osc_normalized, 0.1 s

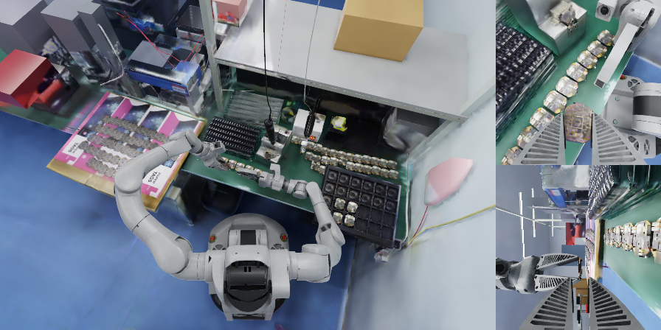R 521 44 118, 30 95 0, 1 -1 -100, 24. L 550 130 133, 9 -40 -91, -97 -24 0, 42. Camera -105 -6 1406, 46 0 -89, 0 -100 -1

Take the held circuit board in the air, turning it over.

[0.000, 0.000, 0.000, 0.000, 0.000, 0.000, 0.59, -0.002, 0.000, -0.002, 0.000, 0.000, 0.000, 0.40]
